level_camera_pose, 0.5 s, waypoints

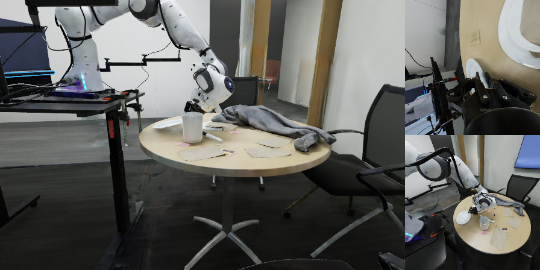R -88 286 1208, -59 58 56, 43 82 -39, 24. Camera 332, 0 29 96, 100 0 0
R478572552441558556543582461024

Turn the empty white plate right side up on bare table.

R481573548437553557539585464024
